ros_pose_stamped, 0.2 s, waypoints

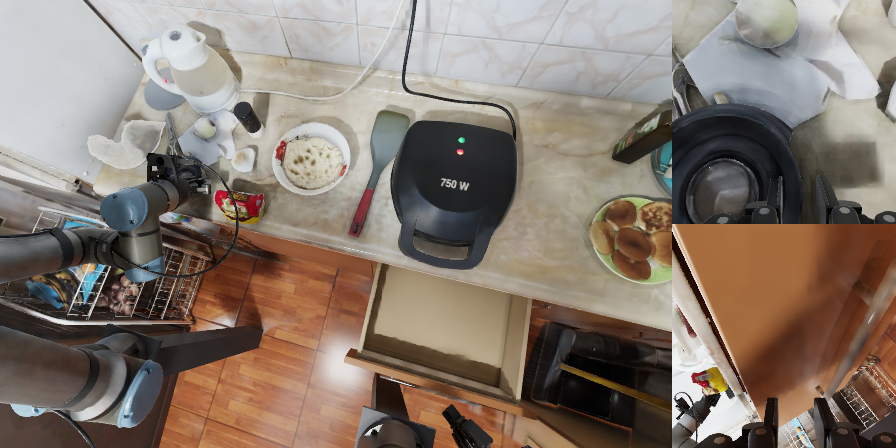R 107 -465 -61, 58 75 -33, -50 0 -87, 27. L 507 298 32, 54 15 -83, 14 -99 -9, 26. Camera 294 -250 814, 22 18 -96, 25 -96 -13
right_pose: {position: {x: 0.1071, y: -0.4650, z: -0.0611}, orientation: {x: -0.703, y: 0.414, z: -0.073, w: 0.573}}
right_gripper: {position: 0.0270}
left_pose: {position: {x: 0.5071, y: 0.2984, z: 0.0318}, orientation: {x: -0.955, y: -0.055, z: -0.284, w: 0.063}}
left_gripper: {position: 0.0257}

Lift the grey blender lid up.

right_pose: {position: {x: 0.1070, y: -0.4644, z: -0.0452}, orientation: {x: -0.703, y: 0.414, z: -0.072, w: 0.573}}
right_gripper: {position: 0.0275}
left_pose: {position: {x: 0.5097, y: 0.2991, z: 0.0320}, orientation: {x: -0.955, y: -0.055, z: -0.283, w: 0.063}}
left_gripper: {position: 0.0000}
